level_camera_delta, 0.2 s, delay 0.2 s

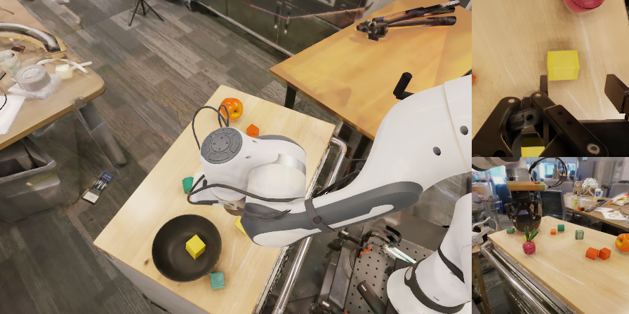R 22 727 337, 13 99 10, 68 -1 -73, 62. Camera 815, 0 81 58, 100 0 0

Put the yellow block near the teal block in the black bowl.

R495500504500497502501
